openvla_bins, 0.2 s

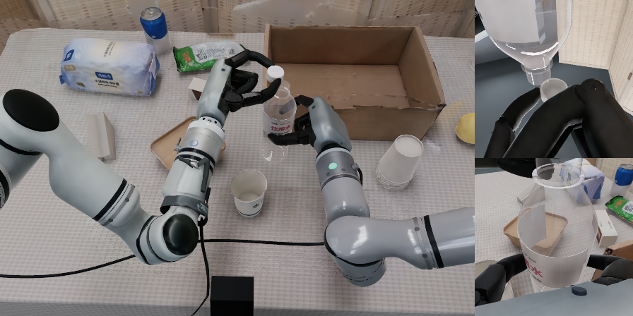R 75 -60 723, -85 -9 52, 39 -78 49, 55, tips -1 97 122, -13 140 143, -18 80 87, -32 84 75, -49 86 65. L 60 -135 633, 90 -40 -17, -28 -83 48, 26, tips 16 95 117, 41 118 142, 31 82 79, 47 86 69, 60 82 58. Camera 729, -4 -55 -84

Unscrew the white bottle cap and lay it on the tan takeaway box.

135 144 127 128 125 122 24 128 128 128 128 128 128 128 128 128 128 128 128 128 128 128 121 132 134 145 107 142 0 128 128 128 128 128 128 128 128 128 128 128 128 128 128 128
